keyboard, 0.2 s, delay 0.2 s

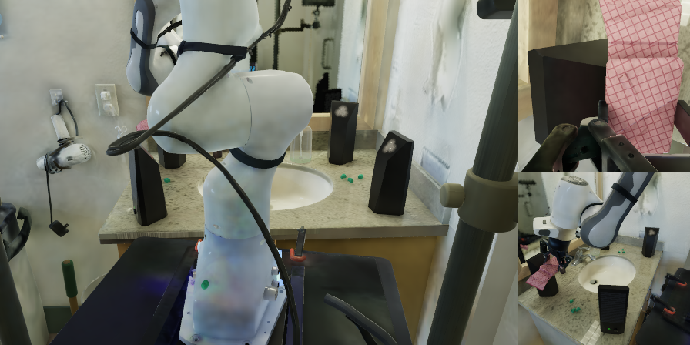R -291 345 1195, -8 88 46, 19 47 -86, 60. Camera 526, 0 40 91, 100 0 0

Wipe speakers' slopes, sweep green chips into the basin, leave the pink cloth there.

> d8 f5 s7 k2 q8 l2 x40
